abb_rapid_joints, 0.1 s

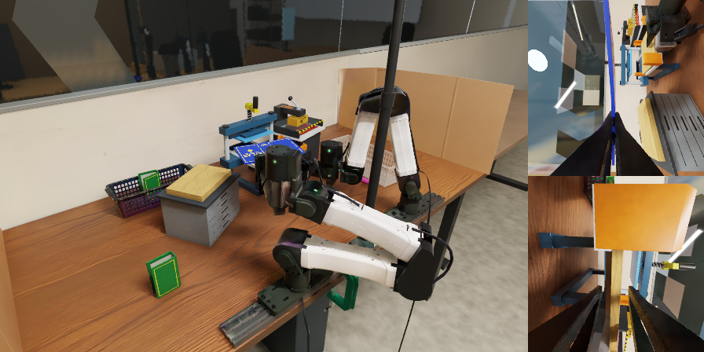R joints 41 108 26 80 24 -89, 366 -31 142, 96 28 -6, 5 2 100, 34. L joints 28 1 21 -16 59 89, 194 193 279, 87 -49 0, -1 -1 -100, 3. Camera -414 679 646, 69 -55 -47, -62 -78 -1
T_ROB_R: MoveAbsJ [41.3,107.9,25.7,80.1,24.1,-88.9], vmax, fine, tool0;
T_ROB_R: g_MoveTo 34.1;
T_ROB_L: MoveAbsJ [27.6,1.1,20.5,-15.8,58.7,88.8], vmax, fine, tool0;
T_ROB_L: g_MoveTo 3.2;

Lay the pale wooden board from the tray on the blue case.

T_ROB_R: MoveAbsJ [41.4,108.1,25.6,79.8,24.1,-88.8], vmax, fine, tool0;
T_ROB_R: g_MoveTo 0.0;
T_ROB_L: g_MoveTo 0.0;
